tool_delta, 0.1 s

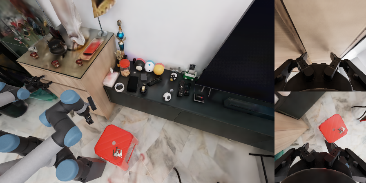R -333 788 278, 1 100 -1, 52 -2 -86, 85. L -768 793 613, 80 -6 59, -2 -100 -7, 85. Camera 1122, 0 85 53, 100 0 0

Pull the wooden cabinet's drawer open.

R500500500 L492504489499500501499
